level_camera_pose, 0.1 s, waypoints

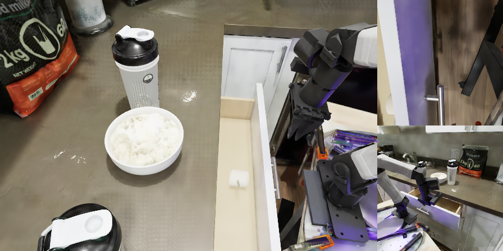R 258 497 406, -16 98 7, 97 17 -15, 16. Camera 493, 0 75 66, 100 0 0
R565624351484598507597517485016

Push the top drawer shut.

R567653349481598504597520487016
